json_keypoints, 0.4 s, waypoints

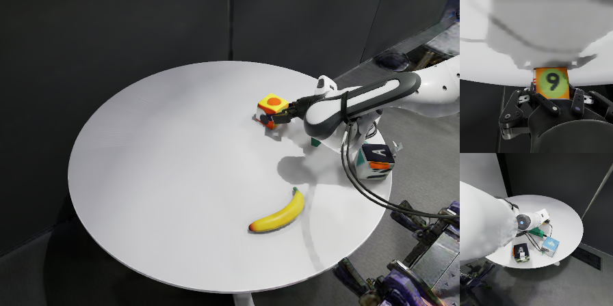R 757 -180 42, 83 11 -55, -11 99 3, 76. Camera 215 473 679, 55 -45 -70, -64 -77 1
{"arm": {"points": [657.4, -192.9, 108.3, 762.0, -227.6, 40.7, 751.2, -131.9, 43.5]}}

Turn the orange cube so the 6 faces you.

{"arm": {"points": [659.6, -198.6, 104.8, 764.0, -236.1, 38.6, 754.5, -140.7, 38.8]}}
